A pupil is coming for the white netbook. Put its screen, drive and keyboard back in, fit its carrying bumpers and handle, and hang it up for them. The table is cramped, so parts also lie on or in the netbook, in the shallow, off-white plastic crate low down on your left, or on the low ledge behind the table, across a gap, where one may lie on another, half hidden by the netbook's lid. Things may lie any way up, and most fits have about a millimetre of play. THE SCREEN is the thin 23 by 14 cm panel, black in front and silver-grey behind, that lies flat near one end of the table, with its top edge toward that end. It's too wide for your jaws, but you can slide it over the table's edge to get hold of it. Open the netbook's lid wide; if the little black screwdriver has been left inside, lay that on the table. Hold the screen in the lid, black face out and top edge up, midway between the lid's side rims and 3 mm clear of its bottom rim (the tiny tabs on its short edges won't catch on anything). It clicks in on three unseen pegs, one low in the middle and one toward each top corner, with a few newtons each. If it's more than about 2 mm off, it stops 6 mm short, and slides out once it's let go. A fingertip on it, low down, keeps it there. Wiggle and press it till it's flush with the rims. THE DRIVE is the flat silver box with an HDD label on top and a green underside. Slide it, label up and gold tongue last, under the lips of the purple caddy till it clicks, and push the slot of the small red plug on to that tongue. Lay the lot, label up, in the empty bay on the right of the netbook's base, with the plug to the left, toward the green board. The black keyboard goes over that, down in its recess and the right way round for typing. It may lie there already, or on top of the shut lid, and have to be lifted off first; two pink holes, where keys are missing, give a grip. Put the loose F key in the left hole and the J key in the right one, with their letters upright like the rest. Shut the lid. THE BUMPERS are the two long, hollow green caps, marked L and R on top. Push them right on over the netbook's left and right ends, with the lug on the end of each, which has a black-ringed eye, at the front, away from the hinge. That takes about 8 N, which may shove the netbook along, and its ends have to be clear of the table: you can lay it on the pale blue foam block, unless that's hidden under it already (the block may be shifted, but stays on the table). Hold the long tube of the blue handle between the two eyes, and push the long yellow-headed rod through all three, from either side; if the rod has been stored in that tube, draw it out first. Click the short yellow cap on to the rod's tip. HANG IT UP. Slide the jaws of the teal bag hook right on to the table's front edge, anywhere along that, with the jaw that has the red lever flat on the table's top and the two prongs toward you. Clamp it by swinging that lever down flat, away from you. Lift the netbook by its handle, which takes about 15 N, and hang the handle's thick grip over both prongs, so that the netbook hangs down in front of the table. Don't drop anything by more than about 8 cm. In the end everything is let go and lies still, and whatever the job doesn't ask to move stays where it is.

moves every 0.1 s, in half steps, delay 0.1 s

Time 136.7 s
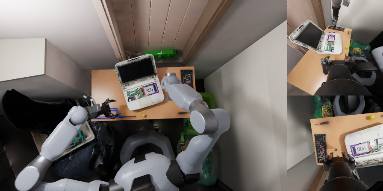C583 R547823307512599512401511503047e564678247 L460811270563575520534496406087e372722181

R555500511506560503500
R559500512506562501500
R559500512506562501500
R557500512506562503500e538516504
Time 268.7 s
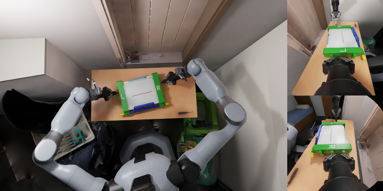C583 R529829313437576484476500597000e613735252 L456828296563576516523502403000e385726208

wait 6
R508480503 L490480496
R513462504 L481460495498498500500
R521422506 L451434479499496504500
R528394505 L428422461499496508500
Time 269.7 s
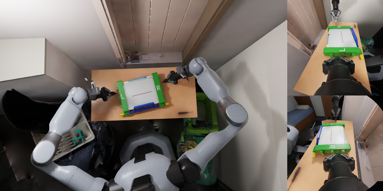C583 R531823313438576484476501597000e615734250 L453824294562577515524500403000e383724204

R490408474503500505514 L410450436498496512514
R452440437501500506509 L404484419498498514505
R429472405499496506527 L405504404496498513507
R421482405499496506520 L404502408496496513500
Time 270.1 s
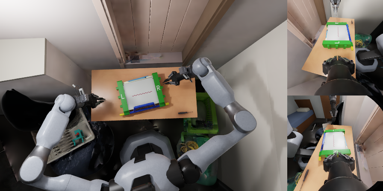C583 R527808304435575485478500598013e621731243 L431818278553583514526500404005e375718186

R420488401499496506532 L406500409496496511515e467510395
R420488401499496506521 L406502409496496511514e472518392
R418486397499496506513 L408502409496494511518
R416488396499496506500 L408500411498496514511
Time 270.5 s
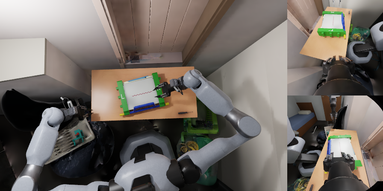C583 R511806286433572485478500597045e624732238 L411819259544589512529499404022e370721165

R435508416499496506500 L406500411498496514512
R456530438 L407500413498496512508
R479538466 L407500413498494512505
R491532482 L407502415498494512500
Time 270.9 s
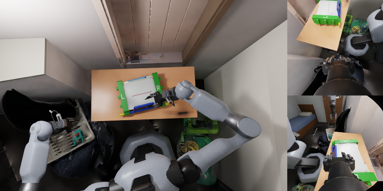C583 R502809274431571484476499597045e625733238 L390820239534594510532499405034e369730144

R497518495 L409500417498496512500
R498508498 L407500417498496512500
L406506421500494512500
L408512423502494513500
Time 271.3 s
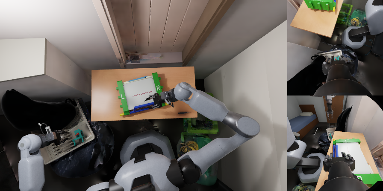C583 R501812274431571483476500597045e624734238 L370822221524597508535499406034e371744128

L433558442500496510500
L455602458497498508500
L484630473
L496636485
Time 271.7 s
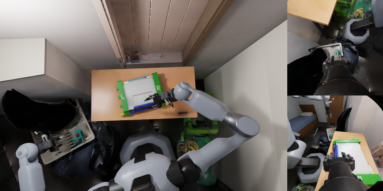C583 R501812274431571483476499597045e624734239 L360836213519598509536501407034e373748123

L504638490496500501500
L502638488
L502638486
L499638484
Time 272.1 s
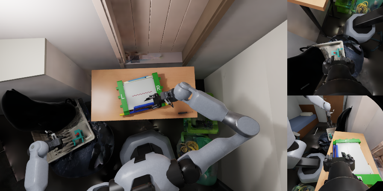C583 R501812274431571483476499597045e624734239 L360863214518598509537502407034e370741134

L497622481
L497604481e491518586
L496570487e497524550
L499542496
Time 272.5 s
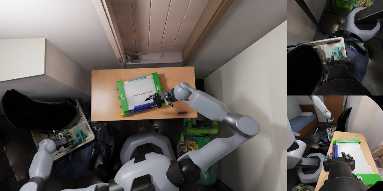C583 R501812274431571483476499597045e624734239 L360887211518598506536499407034e366740154

L499516506
L501504506
L501500506
L501500506
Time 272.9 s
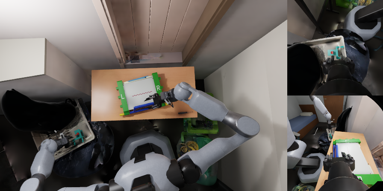C583 R501812274431571483476499597045e624734239 L360890211518598506536499407034e366742157

L501498506
L501498506
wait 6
L504506501500498502500
L506514501
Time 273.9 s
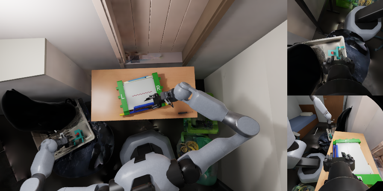C583 R501812274431571483476499597045e624734239 L360890212517598507537500407034e366742158

L516530499500496500496
L520542499500494500500
L517544495
L511542496
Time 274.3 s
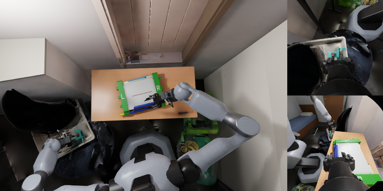C583 R501812274431571483476499597045e624734239 L363897213517598508540501408031e367744163

L505534495e505510543
L503528494e505506541
L499520492
L497514493
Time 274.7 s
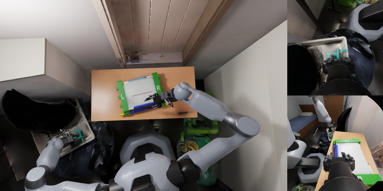C583 R501812274431571483476499597045e624734239 L365902214517598509540501408031e367746169

L499508492
L499504494
L499502496500498502470
L499502496500498502470
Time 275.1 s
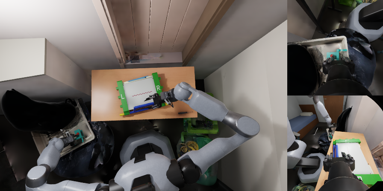C583 R501812274431571483476499597045e624734239 L364903214516598508540501408020e368747170

L503500494498500500481e501496508
L499500494498500500489e501496508
L498500498500500500489
L498500500500500500489
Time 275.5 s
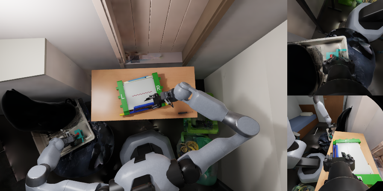C583 R501812274431571483476499597045e624734239 L365903213517598508540501408013e368747171

hold
hold
hold
hold
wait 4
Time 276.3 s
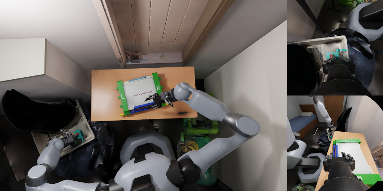C583 R501812274431571483476499597045e624734239 L364903213516598508540501408013e368746170

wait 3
L500478500
L500454500
L499408506
L503374507
L506358515
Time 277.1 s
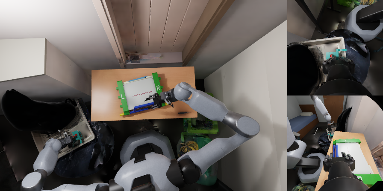C583 R501812274431571483476499597045e624734239 L364890211516599505539499408013e367741160

L509356518506498499490
L513354520506500499490
L518354525506500499490
L548366537510504500490
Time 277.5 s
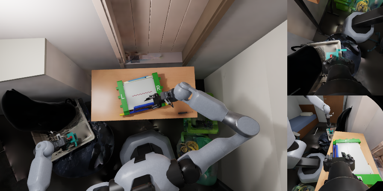C583 R501812274431571483476499597045e624734239 L365863209516599504539497408013e370741132

L577378538510510500490
L615414530506516499490
L627442530506518501490
L641460520502520498490
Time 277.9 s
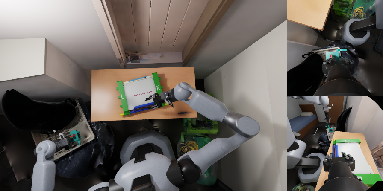C583 R501812274431571483476499597045e624734239 L381843215516598506534500406013e374749122

L641464520500520500490e480458543
L641468518500520500490
L642470514500522500490
L638472512500522500490
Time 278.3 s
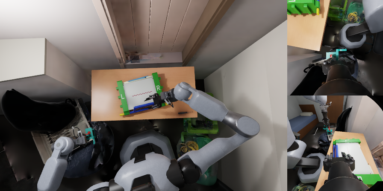C583 R501812274431571483476499597045e624734239 L409836219518598504522500402013e370741132

L638472510500522502490
L633472519500520502490
L629472526502522500490e509434650
L578484540502514500490
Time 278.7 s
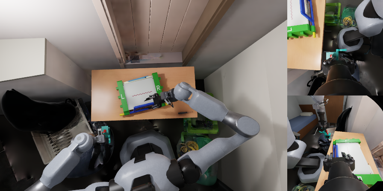C583 R501812274431571483476499597045e624734239 L440829223518598502507500400013e368725158

L535496547502506500490
L503502551
L498502544e517472545
L499500532e516468535
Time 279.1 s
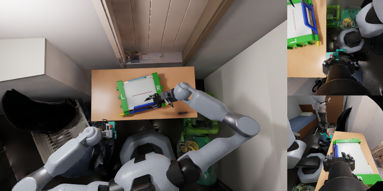C583 R501812274431571483476499597045e624734239 L445829231519598501504500400013e371720172

L492498523
L496498511
L499498506
L499498506
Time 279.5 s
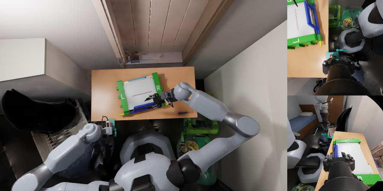C583 R501812274431571483476499597045e624734239 L444829233518598501504500400013e372716175

L499498506
L499498504
L499498504
L499500504
L499500504
L499500504
L499500504
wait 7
L500502498500502500490
L501504494
L501508494
L501512494e512476512
L501510494e512476512
L498504489
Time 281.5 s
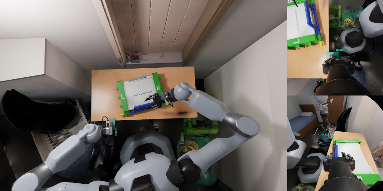C583 R501812274431571483476499597045e624734239 L444831234518598503504502400013e373715176

L500502488
L502502488
L502502488
L502502486
L502502490
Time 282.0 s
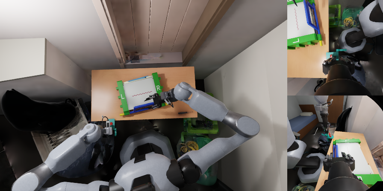C583 R501812274431571483476499597045e624734239 L444831234518598502504501400013e374713177

L503500494
hold
L500504498
L500508498
L500512498
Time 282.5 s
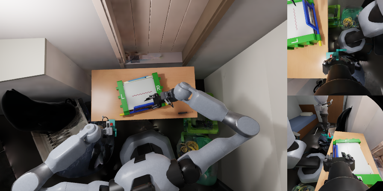C583 R501812274431571483476499597045e624734239 L444831233518598502504501400013e374713177

L500514498e515476519
L500512498e519468521
L500500500500500500490
hold
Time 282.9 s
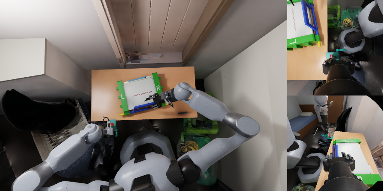C583 R501812274431571483476499597045e624734239 L445832233519598501503501400013e376710179

L500500500
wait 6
L499498504500502502490
L501498508
L500498510
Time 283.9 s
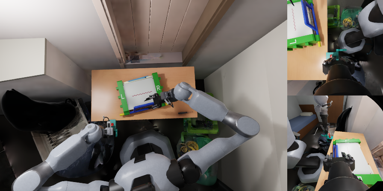C583 R501812274431571483476499597045e624734239 L446832233519598501503500400013e377708180

L500498512e521470520
L498500514e525464522
L500500500500500500490
L500500500
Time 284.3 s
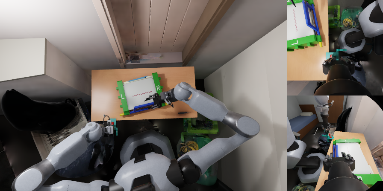C583 R501812274431571483476499597045e624734239 L446832235519598501503501400013e379705183

hold
hold
hold
hold
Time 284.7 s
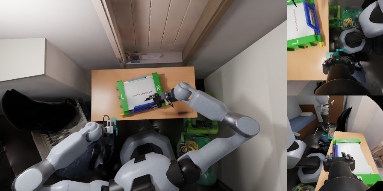C583 R501812274431571483476499597045e624734239 L446832235519598501503500400013e379704183

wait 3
L500502502502502502490
L501504504
L500500500
L500500500
hold
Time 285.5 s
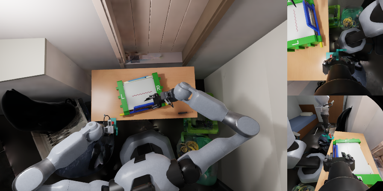C583 R501812274431571483476499597045e624734239 L446832235518598501502501400013e380704184

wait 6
L499498504
L499496508
L499498508
L500498510e520476514
L502498513e523470518
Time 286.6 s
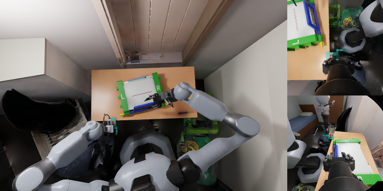C583 R501812274431571483476499597045e624734239 L446832236518598501502500400013e380703185

L495498515
L498498512
L500498510
L502498513e518482513
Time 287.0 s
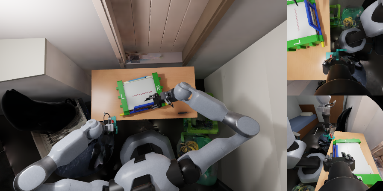C583 R501812274431571483476499597045e624734239 L446832238518598501502500400013e384700188

L501498516e522478516
L496498511
L496498511
L498498512
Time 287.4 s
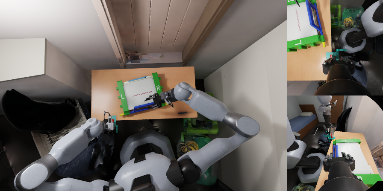C583 R501812274431571483476499597045e624734239 L446832240518598501502500400013e386697190

L500498514e514488513
L502498511e516484511
L498498512
L498498514
